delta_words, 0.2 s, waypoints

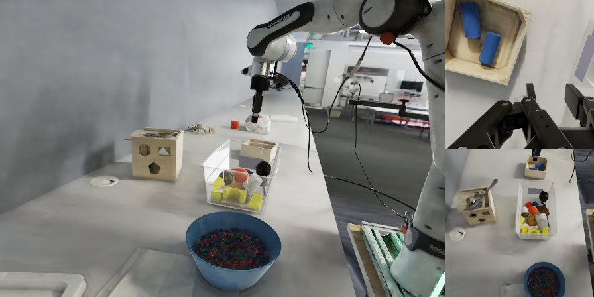R 142 179 1028, -6 99 -12, -7 -12 -99, 38. Camera 359, 2 29 96, 100 -8 0

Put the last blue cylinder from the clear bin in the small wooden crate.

R right 2 down 4 near 46 tipaway 2 ccw 7 close 1
